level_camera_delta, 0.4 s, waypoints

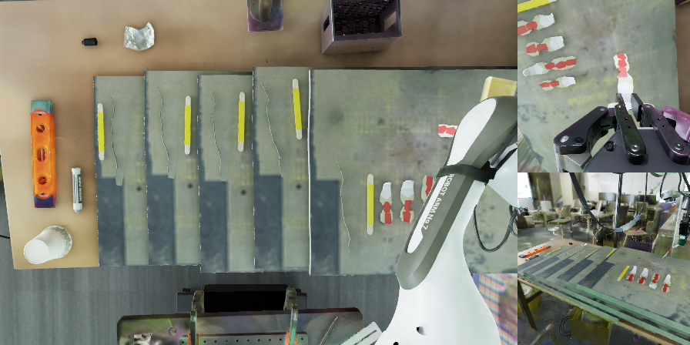R 416 814 14, 0 100 -1, 24 1 97, 16. Camera 1046, 1 100 -6, 100 -1 0

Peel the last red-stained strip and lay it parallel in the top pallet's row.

R502499482501516501484
